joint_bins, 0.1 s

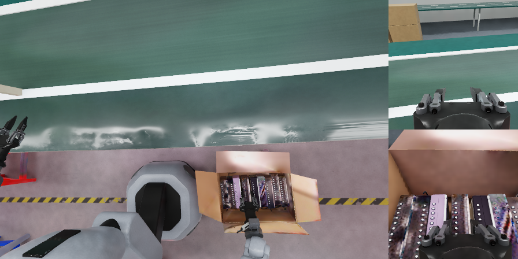R joints 62 -40 -150 68 52 22 -24, 100 -565 -184, 64 6 -76, 8 -100 -1, 34. L joints 104 -17 -56 -133 -81 20 -30, 485 308 243, 88 -12 -47, -13 -99 0, 48. Camera 403 -503 954, 1 17 -99, -4 -98 -17

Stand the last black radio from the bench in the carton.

128 128 129 128 128 127 128 0 128 128 128 128 128 128 128 139
